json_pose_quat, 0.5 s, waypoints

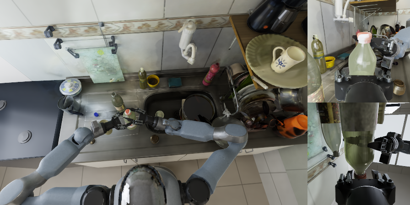R 415 106 415, 24 91 34, -97 25 0, 54. L 427 88 321, 42 -87 -25, -90 -44 0, 74. Camera 70 -37 1266, 43 -2 -90, -7 -100 -1
{"right": {"position": [0.415, 0.106, 0.415], "rotation": [0.646, -0.351, 0.456, 0.501], "gripper": 0.054}, "left": {"position": [0.427, 0.088, 0.321], "rotation": [0.324, 0.671, -0.420, 0.517], "gripper": 0.074}}

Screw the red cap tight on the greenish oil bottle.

{"right": {"rotation": [0.648, -0.350, 0.455, 0.500], "gripper": 0.023}, "left": {"rotation": [0.324, 0.671, -0.421, 0.517], "gripper": 0.057}}
